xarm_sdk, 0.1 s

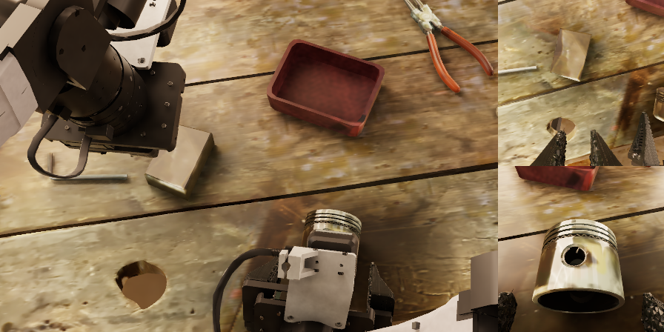R 235 -50 27, 81 -31 -50, -35 -94 3, 86. L 337 84 175, 21 -12 -97, -33 -94 5, 19. Camera -2 6 761, 44 0 -90, -17 -98 -8
right.set_servo_cartesian([234.9, -50.4, 27.2, 176.4, -60.1, -17.1])
right.set_gripper_position(773)
left.set_servo_cartesian([337.1, 83.6, 174.9, 177.1, -13.7, -18.5])
left.set_gripper_position(168)

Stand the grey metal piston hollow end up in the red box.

right.set_servo_cartesian([242.3, -52.3, 29.6, 178.3, -61.8, -18.8])
right.set_gripper_position(781)
left.set_servo_cartesian([336.2, 101.4, 179.0, 179.4, -12.8, -19.0])
left.set_gripper_position(173)
